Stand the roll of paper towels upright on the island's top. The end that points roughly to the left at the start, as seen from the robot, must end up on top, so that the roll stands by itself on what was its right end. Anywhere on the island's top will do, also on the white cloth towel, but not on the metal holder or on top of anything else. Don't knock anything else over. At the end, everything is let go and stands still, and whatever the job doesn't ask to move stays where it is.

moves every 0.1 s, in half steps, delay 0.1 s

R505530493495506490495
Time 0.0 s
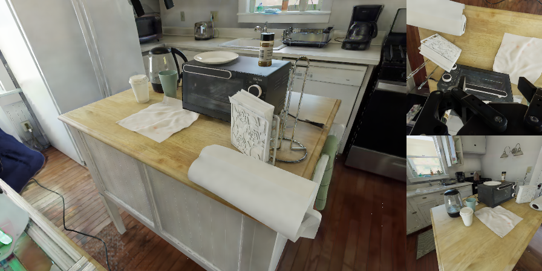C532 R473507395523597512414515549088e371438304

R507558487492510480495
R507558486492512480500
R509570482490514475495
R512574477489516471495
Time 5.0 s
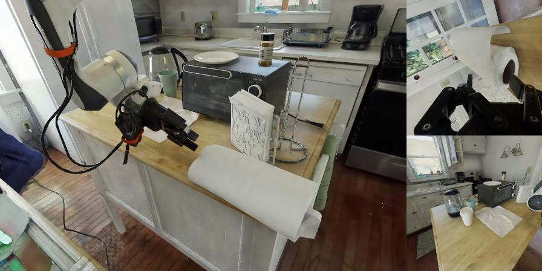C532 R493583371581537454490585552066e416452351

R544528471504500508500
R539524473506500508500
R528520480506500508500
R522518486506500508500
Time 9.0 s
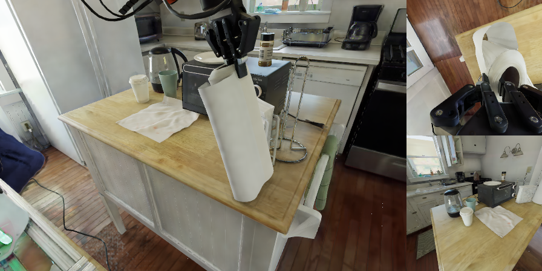C532 R517533356522597492445519581018e393438324

R474510538515494548490
R475508534509494535490
R470508530504494525490
R464506530501494522490
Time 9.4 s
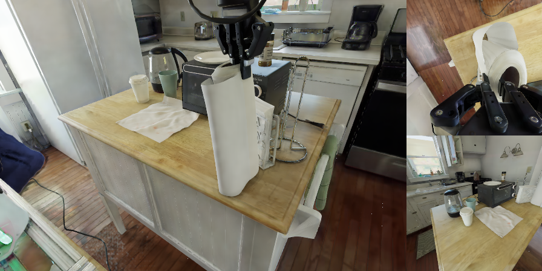C532 R519533358509600499443506582018e400439326

R458504528501494522490
R458502528502494520490
R462504523500496517490
R468506514499496515490
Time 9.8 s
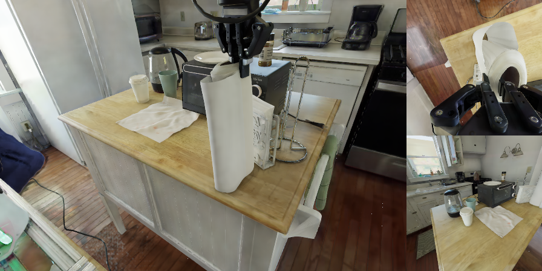C532 R517533360505600501442503581018e402440327

R474510501498498512490
R485508495497500508490
R492506493
R498502495
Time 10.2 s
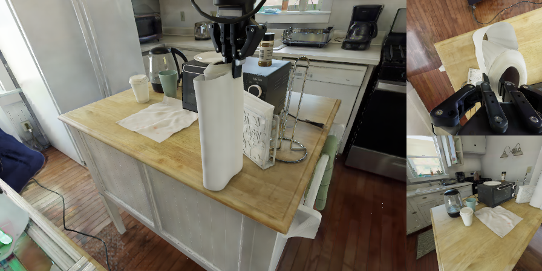C532 R514534362500600500441500580018e402440328

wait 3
R498506499
R498512499
R498516499
R498518499
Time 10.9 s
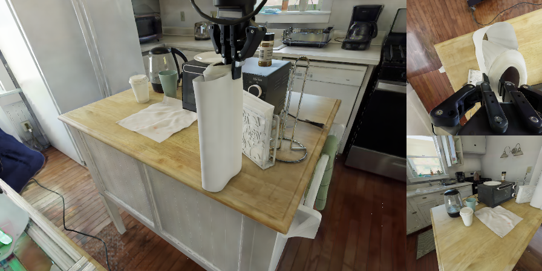C532 R514534361499600500441500581018e403440328

R498516499501500498516
R500512500501500498516
R500510500501500498516
R500508500501500498508
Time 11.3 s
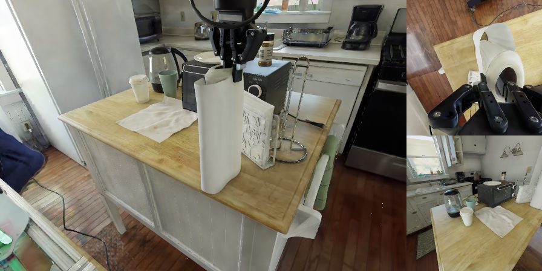C532 R514536361499600500441499581025e403440328

R500508500
R500508500
R500508500
R500508500
R500508500
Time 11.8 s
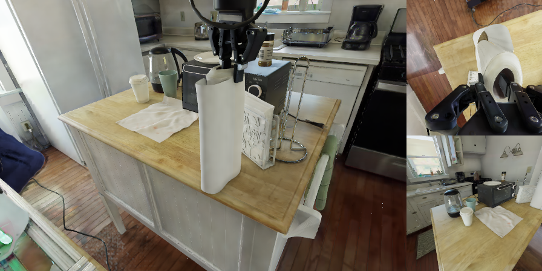C532 R514536361499600500441499581033e403440328

R500506500
hold
R500466500
R500432500
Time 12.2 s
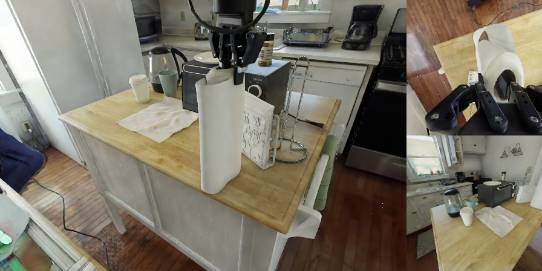C532 R514537361499600500441500581033e403440328

R500394500
R494366498
R491374497499500502540
R489392494497500503540
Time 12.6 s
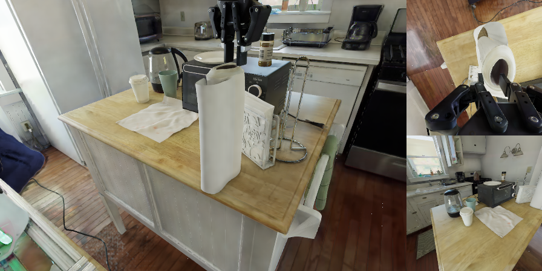C532 R515528362501600501441500580033e401440327

R489432494496500505540
R490464492496500505540
R492484493496500505533
R492490493496500505524
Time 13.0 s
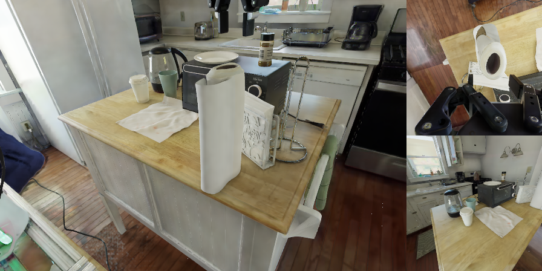C532 R515515362502600502440500580068e399439326

R492490493496500505516
R492490493496500505507
R494490494496500505500
R499492496
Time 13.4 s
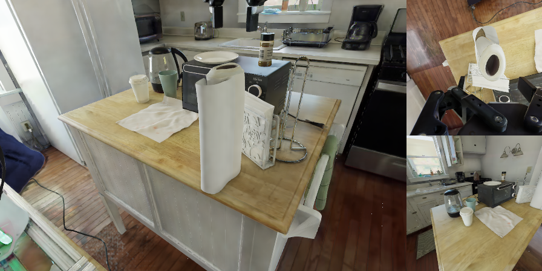C532 R514515362501600501440499580088e399439326

R501496496
R505500498
R505504498
R505504498
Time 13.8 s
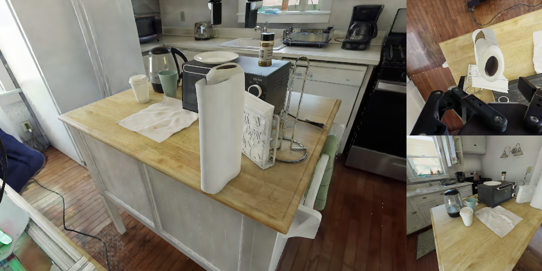C532 R513514361500600501440499580088e399439326

R503502499
hold
hold
hold
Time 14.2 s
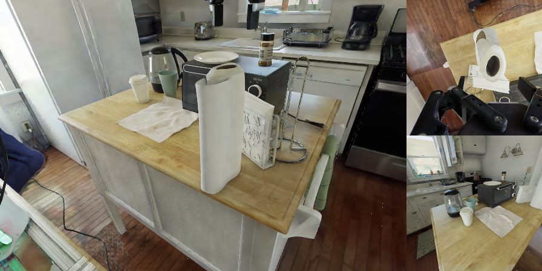C532 R514514361499600500440500580088e400439326

hold
hold
hold
hold
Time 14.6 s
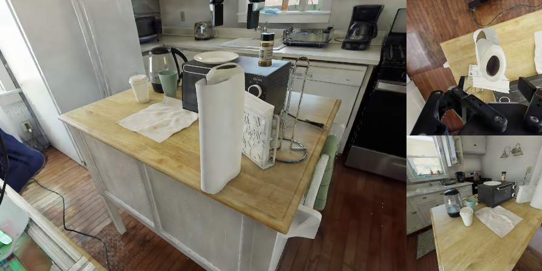C532 R514514361499600500440500580088e400439326

hold
hold
hold
hold
